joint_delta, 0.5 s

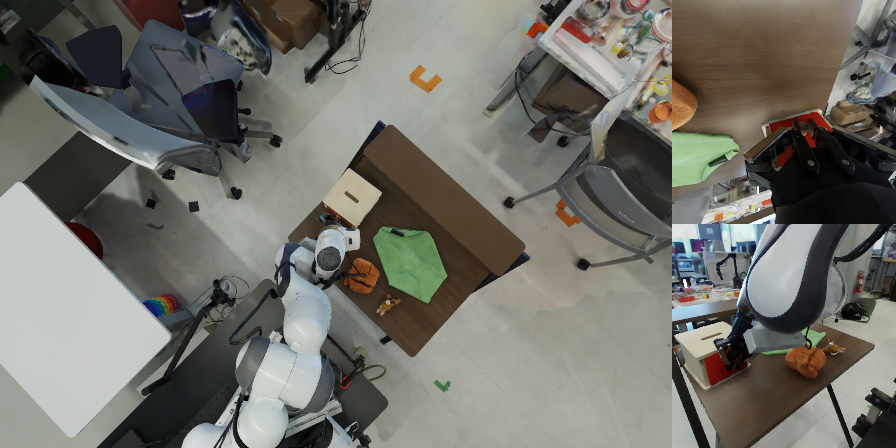R joints 13 49 11 -110 2 182 15, 631 305 61, 32 27 -91, -8 96 26, 23. Camera 511 167 1517, 8 9 -99, 73 -68 0

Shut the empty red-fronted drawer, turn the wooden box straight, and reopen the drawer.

R531492461505528482553477
